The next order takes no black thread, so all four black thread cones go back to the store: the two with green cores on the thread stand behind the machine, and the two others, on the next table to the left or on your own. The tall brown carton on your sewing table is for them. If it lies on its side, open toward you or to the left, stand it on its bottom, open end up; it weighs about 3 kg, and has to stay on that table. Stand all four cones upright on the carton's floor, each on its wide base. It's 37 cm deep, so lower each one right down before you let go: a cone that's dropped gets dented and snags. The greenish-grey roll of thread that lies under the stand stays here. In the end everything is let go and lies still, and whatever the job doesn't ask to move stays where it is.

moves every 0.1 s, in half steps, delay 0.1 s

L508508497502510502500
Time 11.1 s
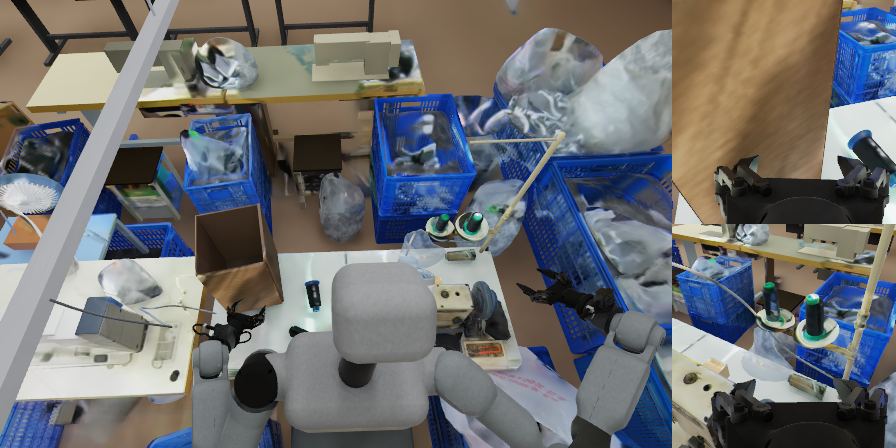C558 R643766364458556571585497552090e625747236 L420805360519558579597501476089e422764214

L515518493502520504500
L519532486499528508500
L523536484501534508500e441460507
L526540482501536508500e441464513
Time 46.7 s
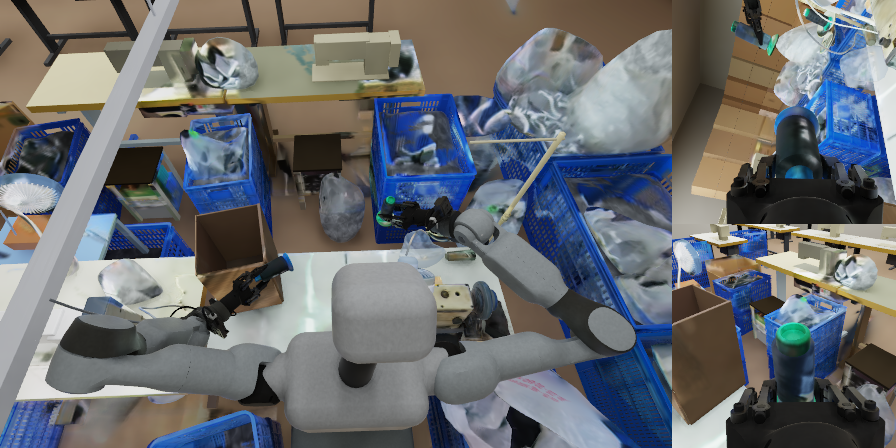C558 R531740411431550552560500580040e643709301 L442757368564522574509593464050e392655281

L465458531508518527490
L459454535509522531490
L453458538511522533490
L453464538511522533490
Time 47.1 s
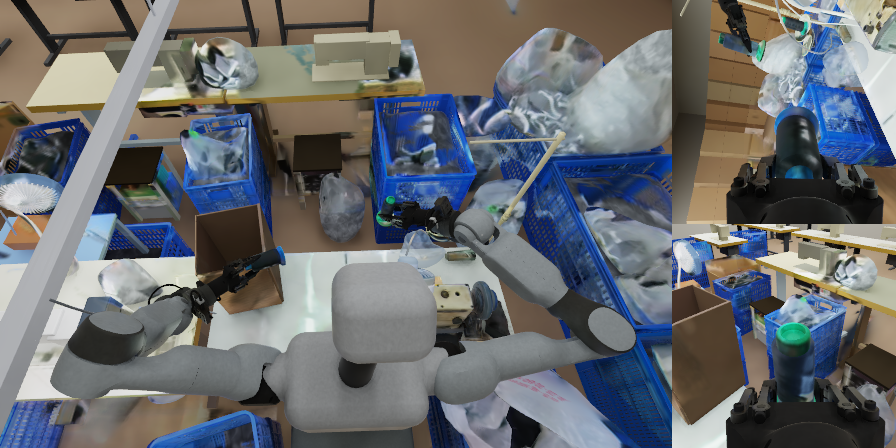C558 R531740411431550552560500580040e643709301 L434748374569532565484594470050e400648279

L451472536511524531490
L449476536511524531490e504496522
L449484536512524529490e497500532
L449496532510526529490
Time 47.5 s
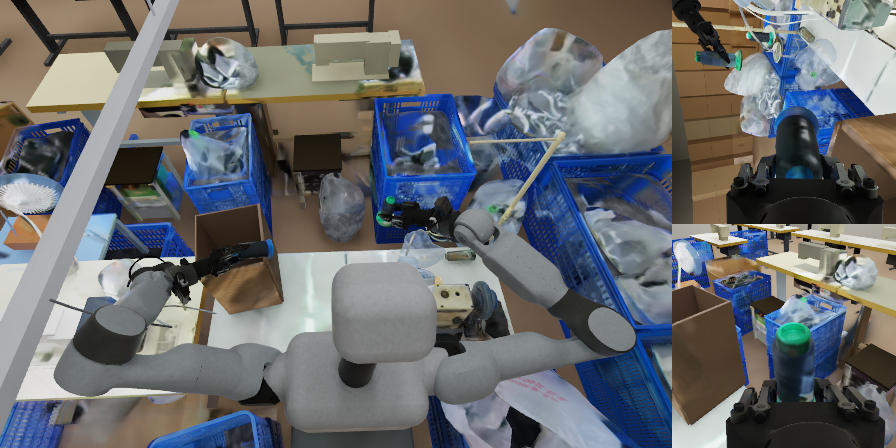C558 R531740411431550552560500580040e643709301 L426744379571542556462590481050e401647281

L449504534512526527490
L449508534512526527490e484514547
L453516534512526525490e493510560
L457528532510526527490
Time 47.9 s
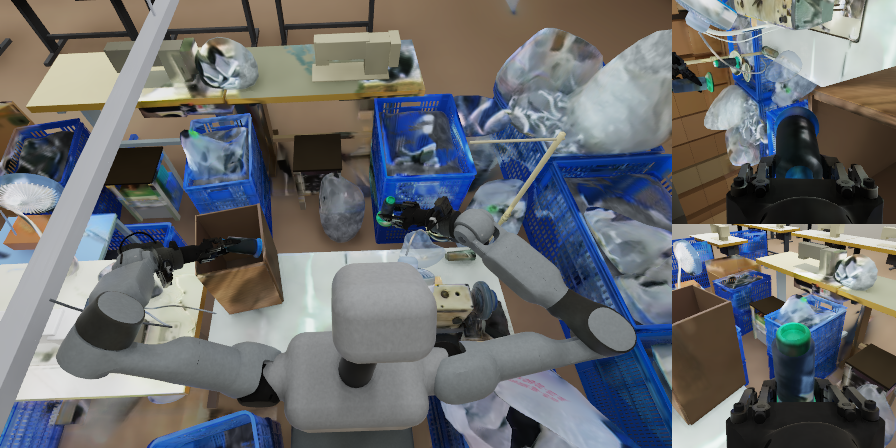C558 R531740411431550552560500580040e643709301 L417745385572552545442582498050e398650288

L465540533508524527490
L471544536508524529490
L479554534506526529490e500516566
L485562535506526529490e504516569
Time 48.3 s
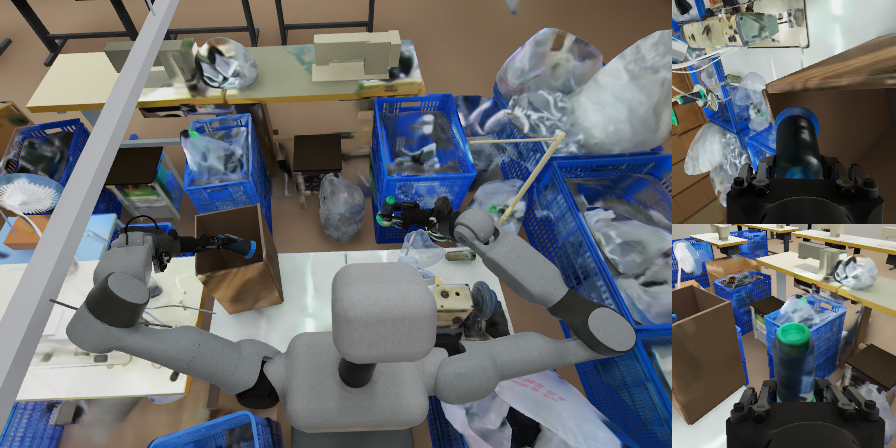C558 R531740411431550552560500580040e643709301 L410754391568564535428568515050e396653298

L492542521503514516490
L498540522501512514490
L498558526502518522490
L500556524502516520490
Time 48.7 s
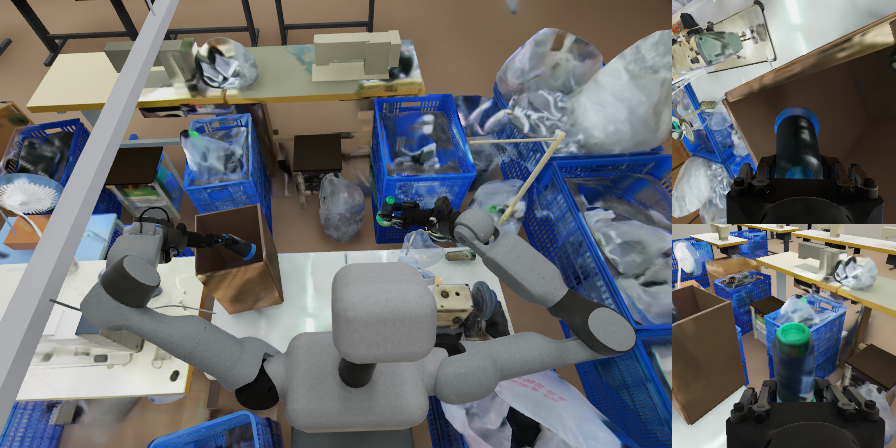C558 R531740411431550552560500580040e643709301 L409764396562573528421556526050e397656309

L502556522500514518490
L504564524500516520490
L508566527500516520490
L508566527500516520490
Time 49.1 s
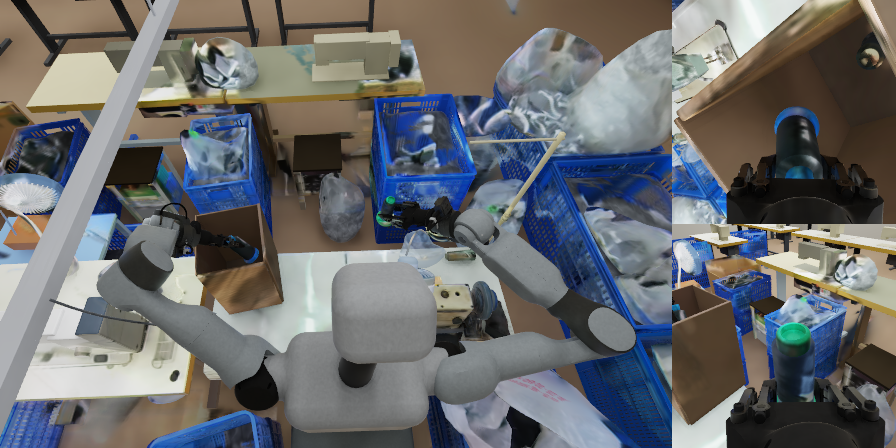C558 R531740411431550552560500580040e643709301 L410779401552583521417542537050e399660320

L508568525500516522490
L506568525500516522490
L508568525500516520490e514526547
L506568525502516520490e516530548
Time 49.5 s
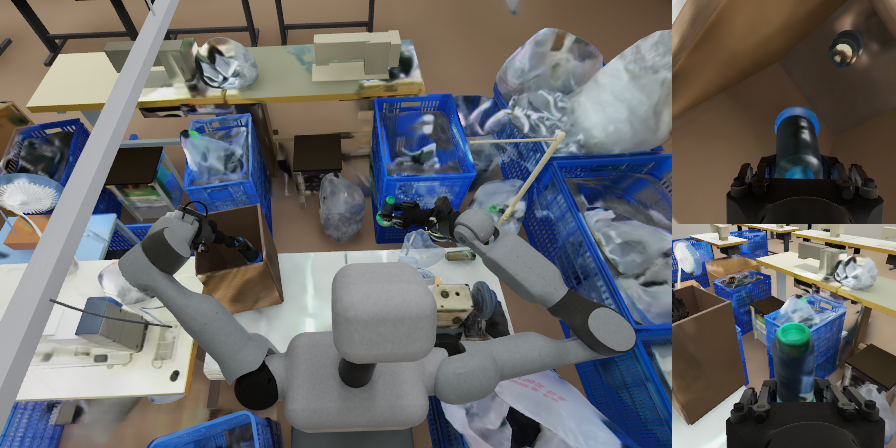C558 R531740411431550552560500580040e643709301 L411791405542589517417531546050e403663330

L508568527502516520490
L508570525502516518490
L508570523503514516490
L506570521503514516490
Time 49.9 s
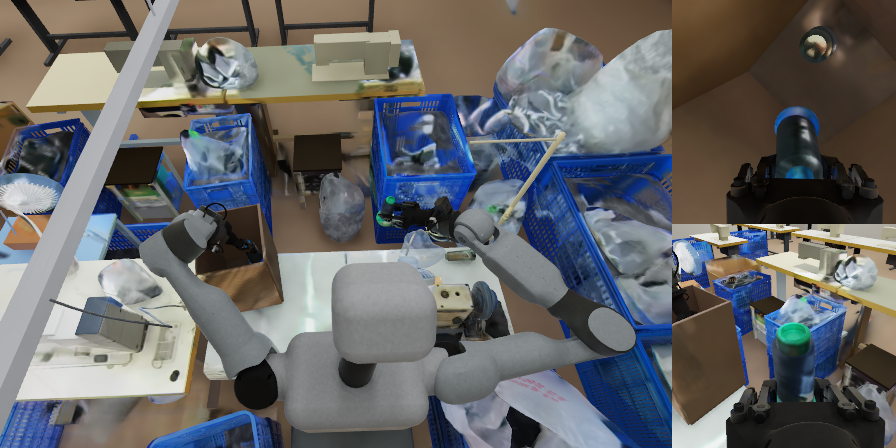C558 R531740411431550552560500580040e643709301 L412805410531594514419518556050e408669340

L505548516503510512490
L505550514505508510490
L502562520507510511490
L509574517505512510490
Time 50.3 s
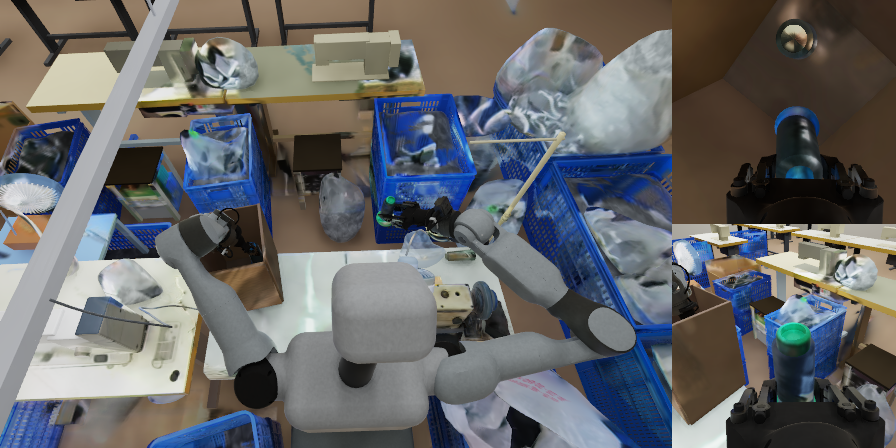C558 R531740411431550552560500580040e643709301 L413816414524596516422509562050e411675347

L503548512505508508490
L503542510503506506490
L501544512503506506490
L503542508503504506490
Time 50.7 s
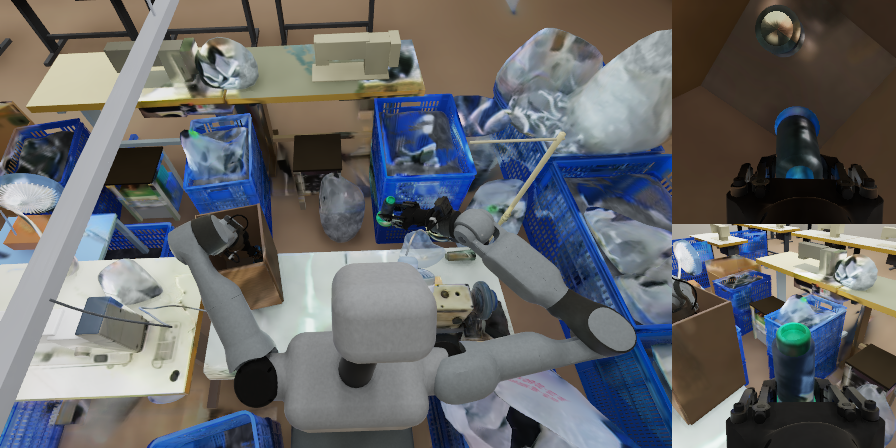C558 R531740411431550552560500580040e643709301 L414827416519597518426503567050e413682352

L501532508
L502528504e491524507
L500526504502502502490e492522505
L498516504
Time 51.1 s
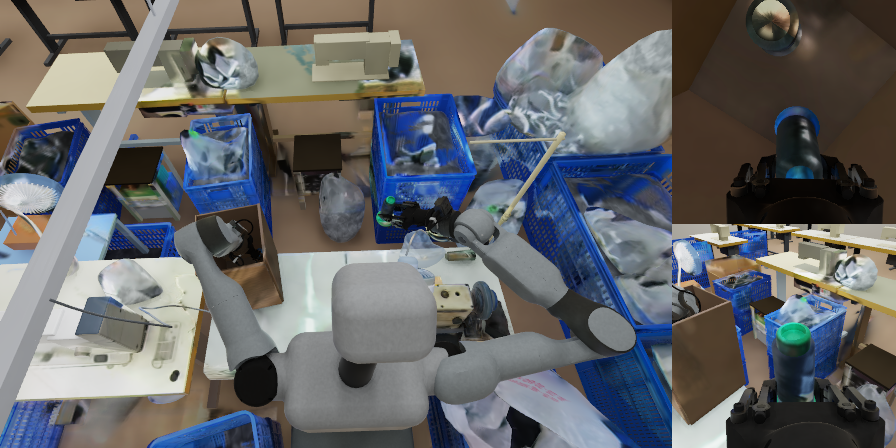C558 R531740411431550552560500580040e643709301 L414833417517597518427500568050e414686355

L500512504
L498512504
L498514502
L498512502
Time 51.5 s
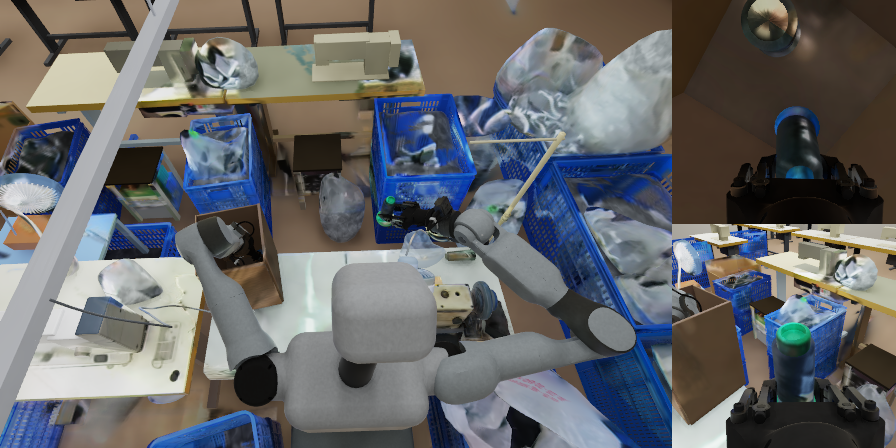C558 R531740411431550552560500580040e643709301 L415836417517597519427499568050e413689355

L498512504
L498512504
L498510504
L498506504
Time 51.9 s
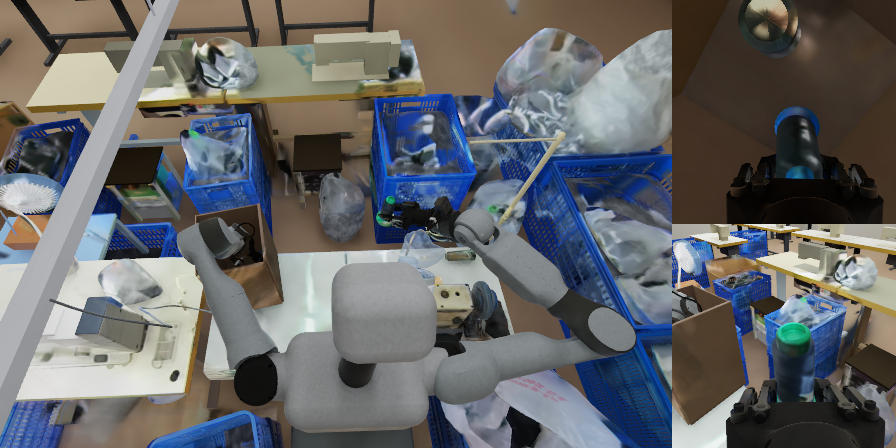C558 R531740411431550552560500580040e643709301 L415838417517597519427499568050e413690356

L498504502
L498504502
L498504502
L498504502
L498504500
L498504500
L498504500
L498504500
L498504500
L498504500
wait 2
L498504500500500500519
L498504500500500500519
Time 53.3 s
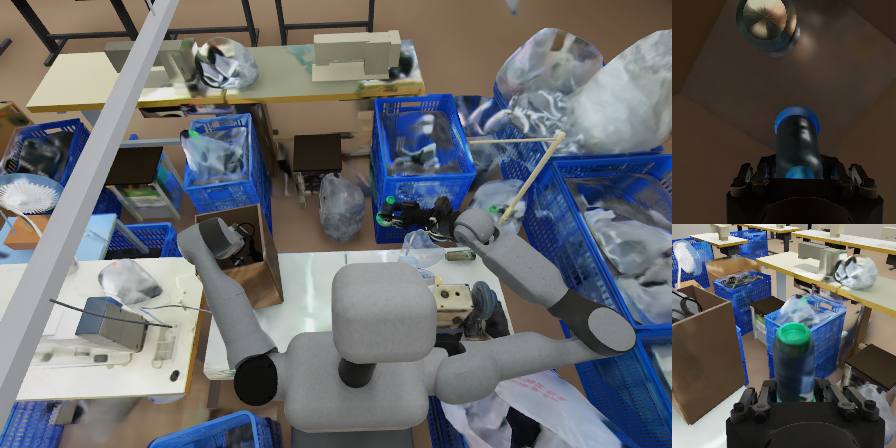C558 R531740411431550552560500580040e643709301 L414838418517597519427499568050e413691356

L498502498500500500516
hold
hold
hold
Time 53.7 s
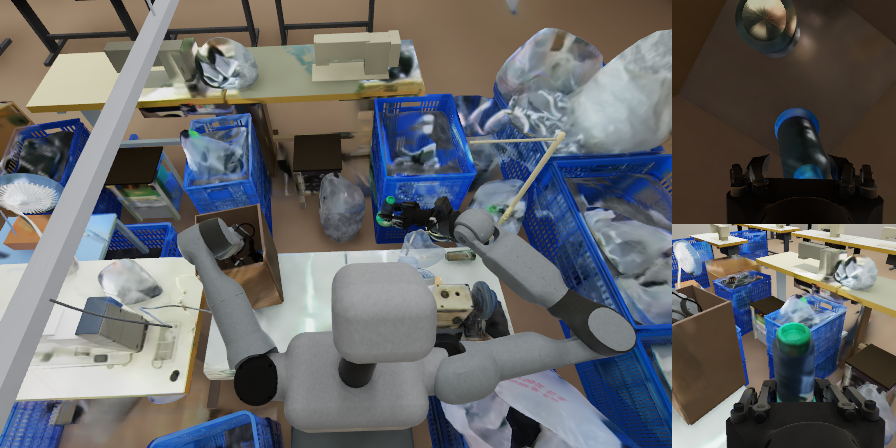C558 R531740411431550552560500580040e643709301 L414839418517597519427499568067e413690356

hold
L498470498
L496440496
L496452500
R484498497502498500490 L499454494498504502500
R471496491504496500490 L499442486498508502500
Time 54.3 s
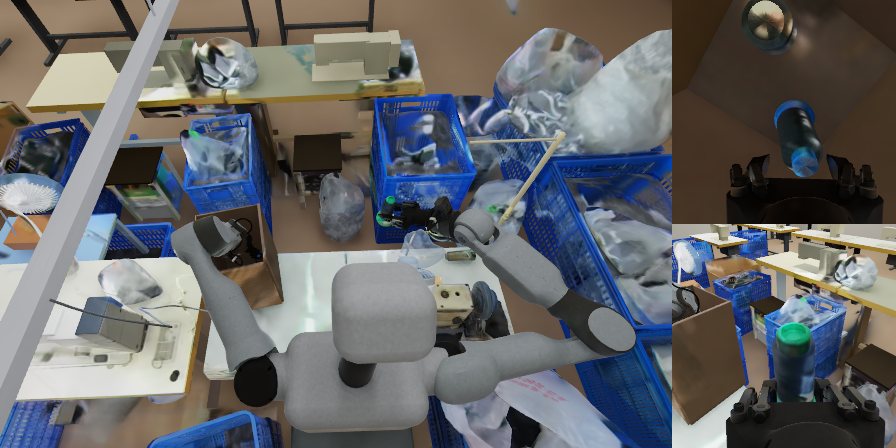C558 R531740411431550552560499580040e643709302 L414830417517597519428499569067e413684353

R461498487502492498490 L499426494500508504500
R471500489500494498490e493472511 L499450492498506502500
R463496489502494500490e491468513 L501450490498512504500
R453494486504492498490 L500440482497516506500
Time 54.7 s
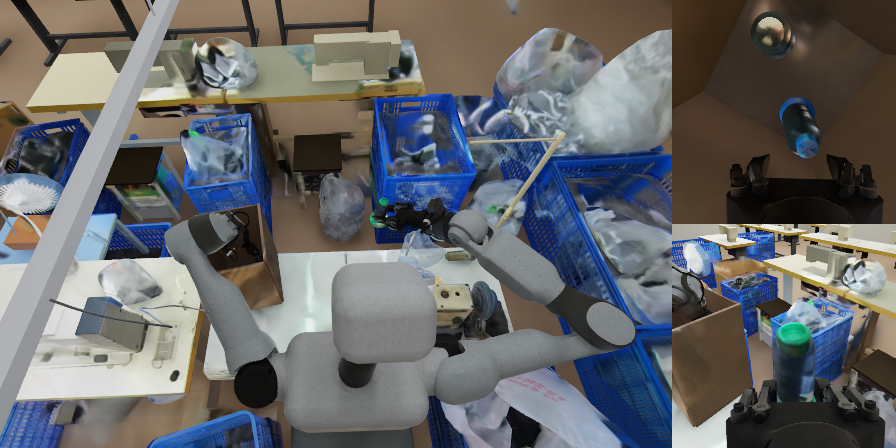C558 R525739409429549550557498582040e642705304 L414818415516597516432499573067e415674349

R446496479504490498490 L505428488499518506500
R461500485504492498490 L503450488499512506500
R459502484502492498490 L503450488497514506506
R449500482504492498490 L502440482495518506506
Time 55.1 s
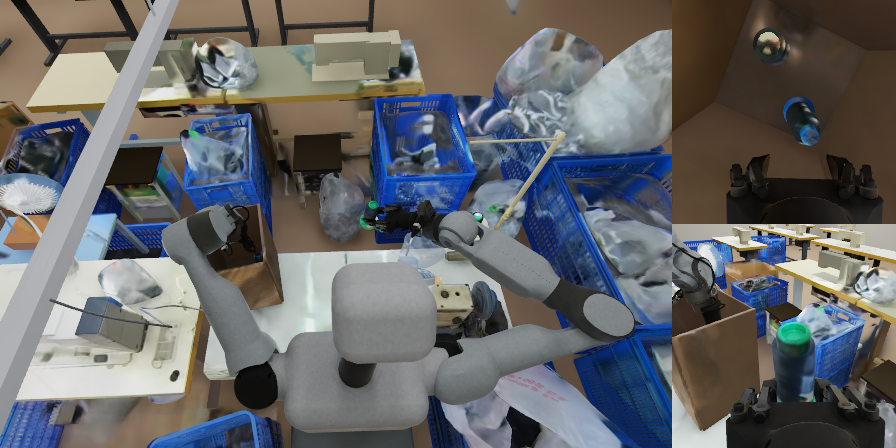C558 R516738406427548548553496585040e641700308 L415806412514598514441497581068e418666344

R440502475504490498490 L501428488499518506500e509456463
R456504480502492498490e484464521 L501450488499512506500e501470470
R458506480502492498490e482464521 L507450489500514504500
R452506478504492498490 L510440483497518506500
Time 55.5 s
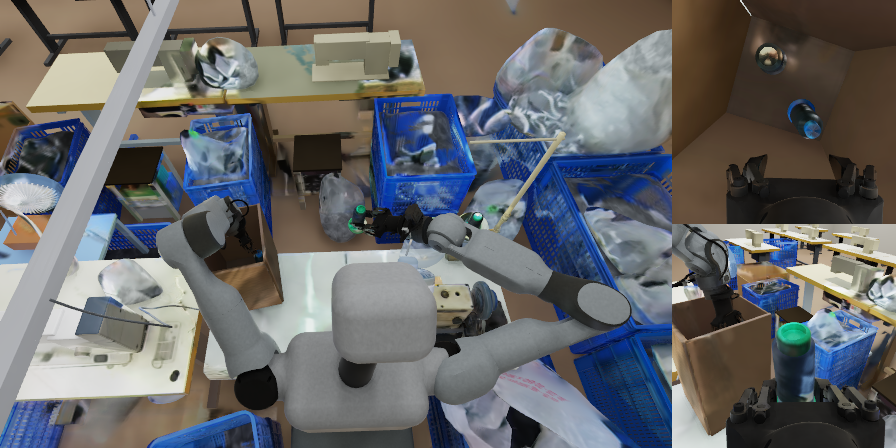C558 R507738402424547545548493588040e638695312 L415794410511599511451496587072e421658338

R442508471504490498490 L509428487497520508500
R458508478502492498490 L507450489498514504500
R460508478502492498490 L509452489500514504505e495476465
R452510476502492498490 L514444481499518506505e496472455
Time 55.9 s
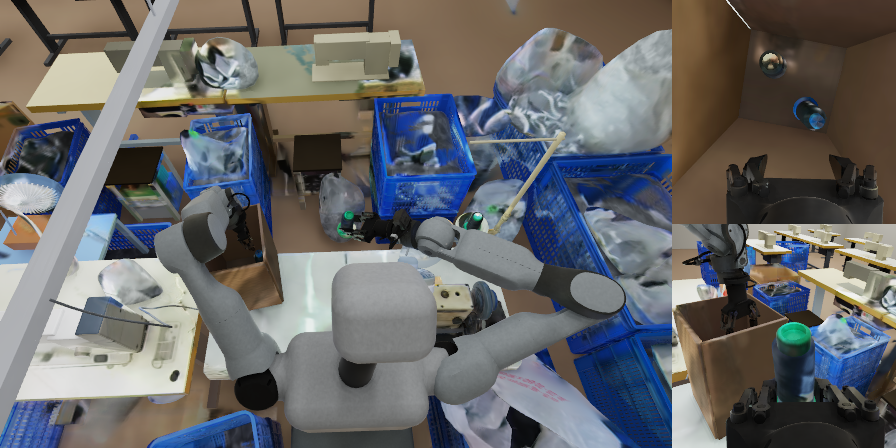C558 R498738398422546542543490590040e634690317 L417782407509599508462496593073e424652332

R443514467502490498490 L525430486502520504500
R458510476502492498490 L517452487502514504500
R460512476502492498490 L521456488502514504500
R452512476502494500490 L530448478499520506500e496478457
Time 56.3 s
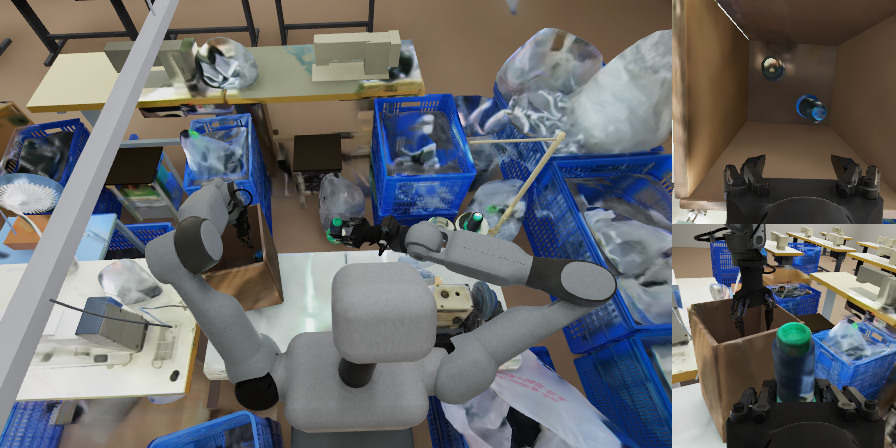C558 R489740394420546539538488592040e630687322 L420771404506600507474495596076e425646324

R444516469502492498490 L536436481501522506500e492476449
R460514474502492498490 L529456488502514502500
R463510483500494498490 L529460486502514502506
R461508491500496500490 L538454479502520504506
